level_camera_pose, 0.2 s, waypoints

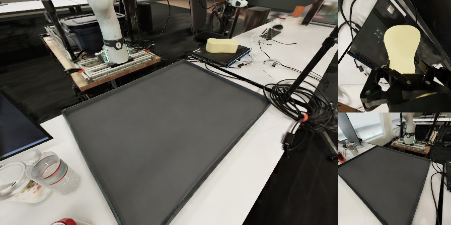R 403 324 1105, 0 100 0, 6 0 100, 88. Camera 469, 1 72 69, 100 -1 0
R601581526500600500506500600088

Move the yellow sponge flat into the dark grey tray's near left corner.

R602593525500600500505500600089
